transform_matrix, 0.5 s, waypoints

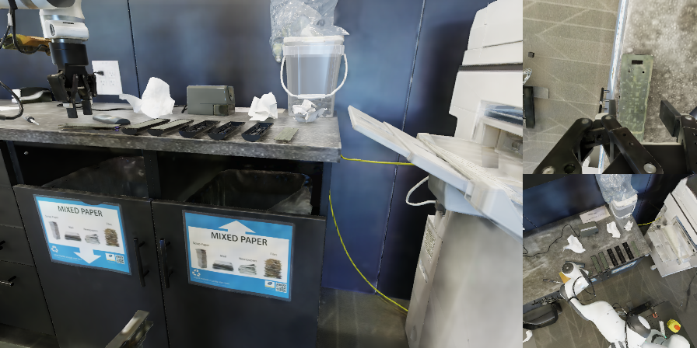R 683 348 44, 0 3 -100, 99 10 0, 54. Camera 26 -262 149, 92 19 -33, 20 -98 1
matrix: -0.104 0.995 0.000 0.683 0.994 0.104 0.025 0.348 0.025 0.002 -1.000 0.044; gripper: 0.054

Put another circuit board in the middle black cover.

matrix: -0.073 0.997 -0.004 0.681 0.997 0.073 0.003 0.352 0.003 -0.004 -1.000 0.023
